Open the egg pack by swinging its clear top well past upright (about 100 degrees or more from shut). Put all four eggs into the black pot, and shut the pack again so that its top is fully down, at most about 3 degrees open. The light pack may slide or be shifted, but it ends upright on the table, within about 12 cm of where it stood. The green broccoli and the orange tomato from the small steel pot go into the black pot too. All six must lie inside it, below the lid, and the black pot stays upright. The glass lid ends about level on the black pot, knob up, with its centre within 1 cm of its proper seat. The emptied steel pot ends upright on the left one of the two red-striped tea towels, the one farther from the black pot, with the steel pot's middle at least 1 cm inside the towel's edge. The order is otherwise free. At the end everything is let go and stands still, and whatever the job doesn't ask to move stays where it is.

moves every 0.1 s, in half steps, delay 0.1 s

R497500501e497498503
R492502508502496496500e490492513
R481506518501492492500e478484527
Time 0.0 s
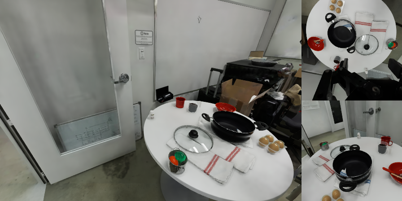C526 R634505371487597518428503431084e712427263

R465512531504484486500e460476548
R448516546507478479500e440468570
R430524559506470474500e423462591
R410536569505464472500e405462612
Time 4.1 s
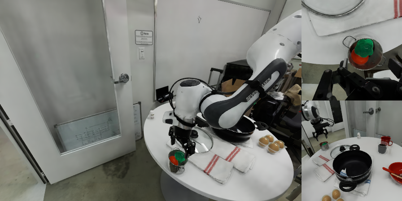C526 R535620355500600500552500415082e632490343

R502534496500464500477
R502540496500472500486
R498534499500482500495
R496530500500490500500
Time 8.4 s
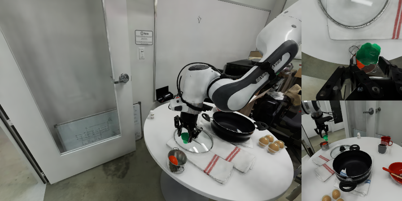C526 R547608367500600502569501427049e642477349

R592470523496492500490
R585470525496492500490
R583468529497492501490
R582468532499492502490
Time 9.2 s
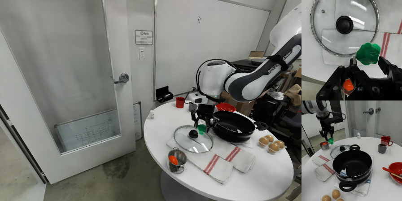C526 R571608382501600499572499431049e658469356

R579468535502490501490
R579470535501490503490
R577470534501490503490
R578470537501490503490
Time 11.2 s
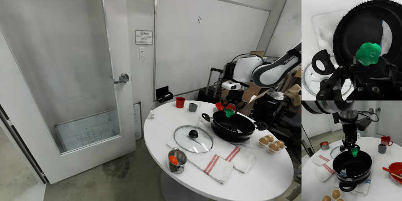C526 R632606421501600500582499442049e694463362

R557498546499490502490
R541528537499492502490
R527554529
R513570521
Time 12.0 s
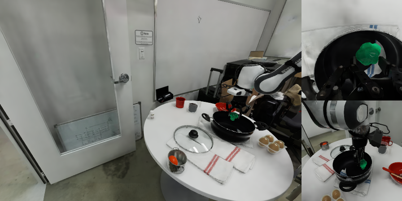C526 R645622427501600498584498445049e698475366

R479548515
R480536516
R483528515
R483522515
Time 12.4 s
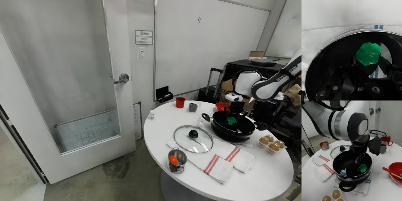C526 R644630427500600498584499446049e697481369

R484518513
R483516510
R483514510
R483514510
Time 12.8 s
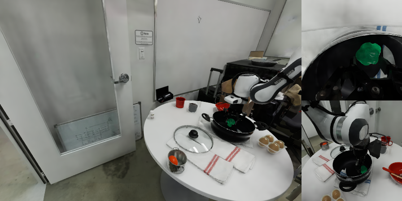C526 R644633427500600498584499446049e696484369

R483512510
R483506510
R484500508
R484498508
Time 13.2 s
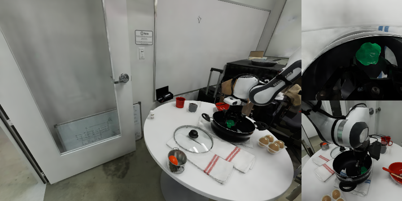C526 R644635428500600498584499446049e696486370

R484498506
R484498506504502502518
R484498506504502502518
R487498505502502501518
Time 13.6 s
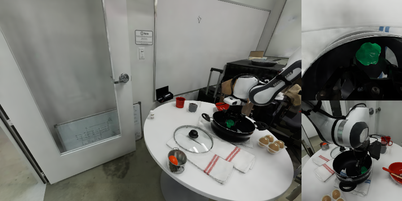C526 R643635428500600499584499446057e695486370

R490498504500502500510
R492496503
R496496500
R499496497
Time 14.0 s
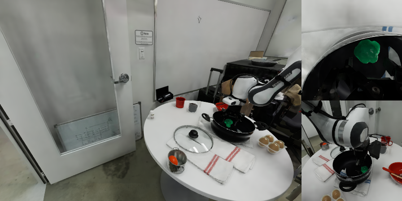C526 R642635429500600500584500446067e695487370

R502496496
R502498496
R503498497
R503498497
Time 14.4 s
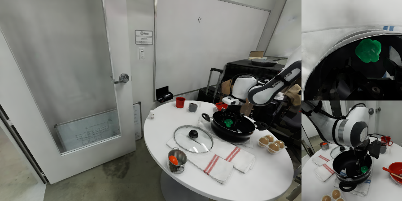C526 R642635429500600500584500446067e695487370

R505498498
R504498500
hold
hold
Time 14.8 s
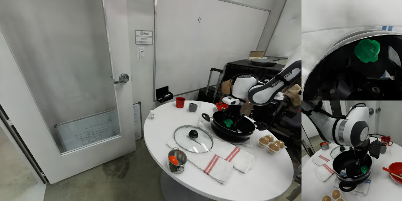C526 R642635429500600499584499445067e695487370

hold
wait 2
R499474497
R499448497
R496414494
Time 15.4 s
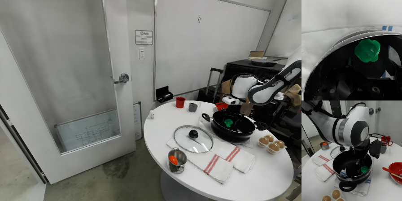C526 R641634429500600499584500445067e696485369

R496386488
R474382463501506498500
R451386440499514497500
R437420424497520497500
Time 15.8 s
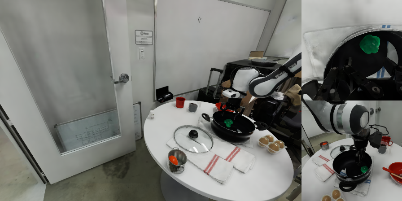C526 R636620429498600501583502444067e696478367

R431450417497522497500
R435472423498524495500
R434484429497524497500
R436488436499524497500
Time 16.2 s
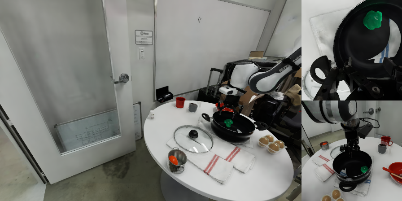C526 R624615418499600499577500436067e691471365

R437488443501524498500
R436488445503524499489
R434486446503524499489
R437486450503524499492
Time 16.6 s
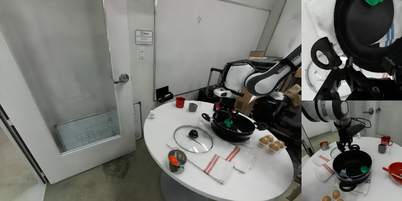C526 R612615409500600498571499429056e683470364

R434486451503524499500
R433488452504524500500
R435488453504524500500
R432488454504524500500
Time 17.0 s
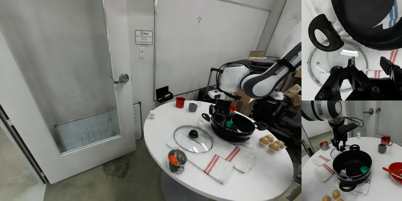C526 R601614400500600498563498422056e676470363

R432488456504524500500
R433488459504524500500
R429490462504524500500
R427490463504524500500
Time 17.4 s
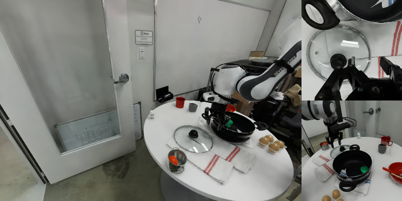C526 R590614391500600497555498417056e668470361

R428492465504524500500
R425492462504524500500
R425496462504524500500
R427498463504524500500
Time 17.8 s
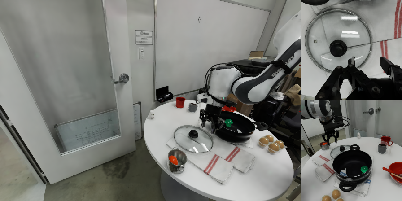C526 R578613384499600498547499412056e660470357

R425500462503524499500
R424502459503524499500
R425504462502524496500
R423506461502524496500
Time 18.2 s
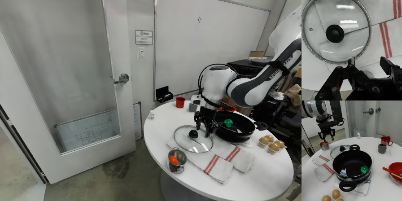C526 R567612376499600499538499407056e653471354

R419506460502524496500
R421506460503522499500
R419508460503524499500
R419508460503524499500
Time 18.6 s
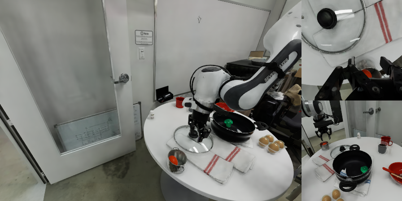C526 R555612367499600499529499404056e645474350

R420508462501524498500
R419512461502524496500
R422516463502524496500
R427518467503524499500
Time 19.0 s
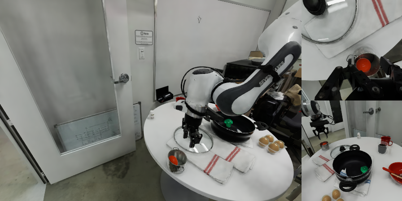C526 R543612359500600499518499402056e638478345

R441518475503520499500
R460528487503514499500
R473534497503510499500
R480538502501508498500
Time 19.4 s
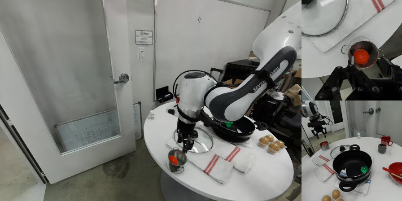C526 R537615355500600499512499401056e633483342

R483536504501506498500
R483532504503506499500
R484526502
R485522500
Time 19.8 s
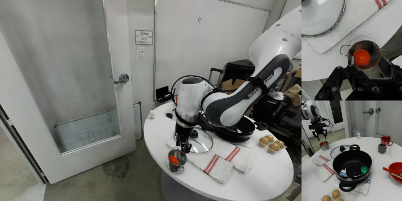C526 R536619355500600498511499401056e632486342

R485520500
R485520500
R488516504
R490512504
